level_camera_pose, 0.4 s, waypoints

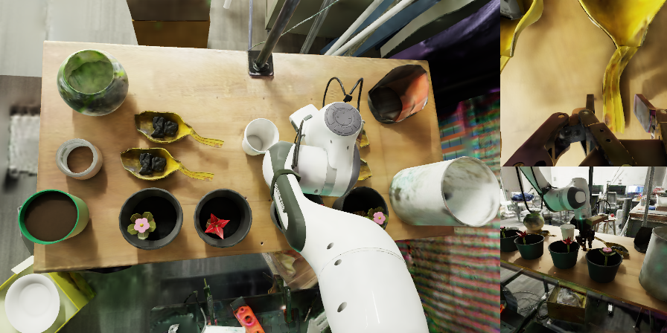R 332 821 175, 18 98 -1, -24 4 -97, 42. Camera 842, 20 97 16, 98 -21 0
R583705294518598499476504403042

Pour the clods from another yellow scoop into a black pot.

R583693296517598499476503403042
